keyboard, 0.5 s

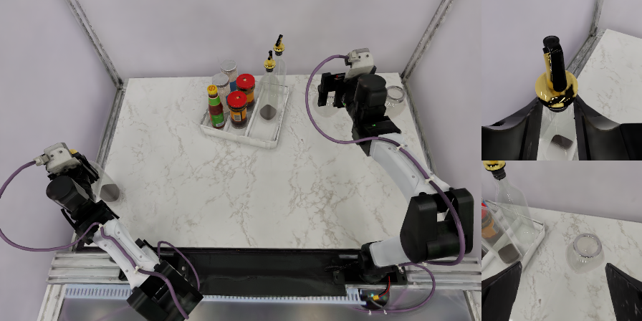R 235 679 630, -16 19 97, 99 0 16, 85. L -484 714 423, -46 6 89, 89 -2 46, 28. Camera 949, -5 87 50, 100 5 0

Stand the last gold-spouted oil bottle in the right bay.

R> d1 f2 L> d1 r41 x28
